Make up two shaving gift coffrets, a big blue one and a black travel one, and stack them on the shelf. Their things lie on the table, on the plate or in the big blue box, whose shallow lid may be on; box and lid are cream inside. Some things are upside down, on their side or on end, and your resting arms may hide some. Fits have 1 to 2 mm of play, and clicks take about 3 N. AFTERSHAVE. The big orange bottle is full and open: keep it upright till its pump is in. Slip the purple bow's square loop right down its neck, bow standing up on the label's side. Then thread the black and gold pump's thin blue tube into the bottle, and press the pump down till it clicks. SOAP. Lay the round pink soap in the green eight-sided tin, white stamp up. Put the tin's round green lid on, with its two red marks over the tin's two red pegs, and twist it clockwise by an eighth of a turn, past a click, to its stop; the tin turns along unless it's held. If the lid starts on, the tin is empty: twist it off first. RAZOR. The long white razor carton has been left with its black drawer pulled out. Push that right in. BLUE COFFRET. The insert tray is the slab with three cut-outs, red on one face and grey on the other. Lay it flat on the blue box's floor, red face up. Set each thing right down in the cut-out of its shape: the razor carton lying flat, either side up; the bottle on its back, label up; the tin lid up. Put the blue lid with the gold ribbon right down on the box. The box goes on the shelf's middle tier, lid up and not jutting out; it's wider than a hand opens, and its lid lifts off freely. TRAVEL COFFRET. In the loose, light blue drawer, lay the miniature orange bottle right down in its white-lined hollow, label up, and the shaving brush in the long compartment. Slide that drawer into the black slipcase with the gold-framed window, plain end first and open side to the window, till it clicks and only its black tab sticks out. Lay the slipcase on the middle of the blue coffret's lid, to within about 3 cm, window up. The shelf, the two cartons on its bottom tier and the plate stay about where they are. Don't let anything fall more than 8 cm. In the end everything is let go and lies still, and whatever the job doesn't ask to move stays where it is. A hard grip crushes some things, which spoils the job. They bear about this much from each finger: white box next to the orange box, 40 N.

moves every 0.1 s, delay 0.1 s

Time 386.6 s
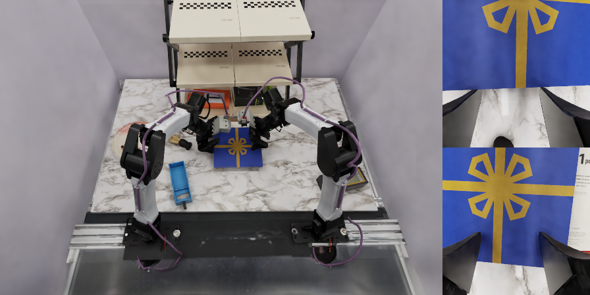C560 R531721387435576497492497600069 L494725385562578500503497400070

R524522494495503486500 L487507504502497509500
R524522494495503486500 L487506504502497508500
R524522494495503486500 L488505504501498506500
R524522494495503486500 L489504503501498505500
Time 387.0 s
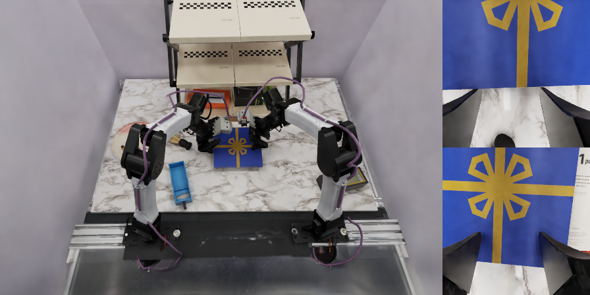C560 R531721387435576497492497600069 L494726386558581501504499400070

R524522494495503486500 L491503502500498503500
R524522494495503486500 L494502500
R524522494495503486500 L497501499
R524522494495503486500 L498501498
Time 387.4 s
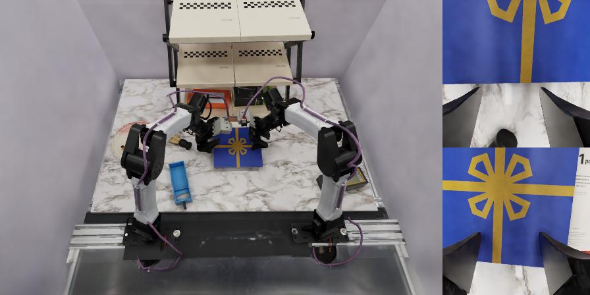C560 R531721387435576497492497600069 L492727386555583503505501400070

R524522494495503486500 L499500498
R524522494495503486500 L499500498
R524522494495503486500 L499500498
R524522494495503486500
R524522494495503486500
